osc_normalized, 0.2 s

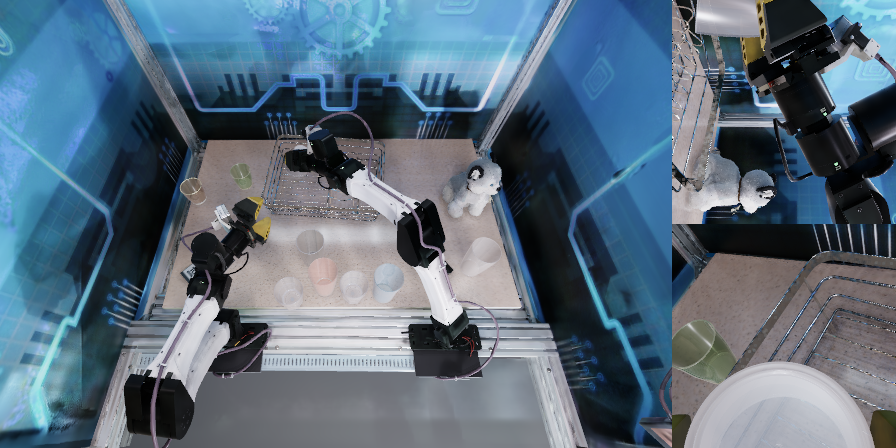R 497 119 221, 68 57 -46, 46 -82 -34, 63. L 273 199 252, 84 -54 1, -1 0 100, 93. Camera -170 1 957, 50 1 -87, 1 -100 0

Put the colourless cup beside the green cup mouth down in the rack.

[0.046, 0.137, -0.065, -0.171, -0.122, 0.158, -0.14, -0.004, -0.001, 0.007, 0.002, -0.009, 0.001, -1.00]
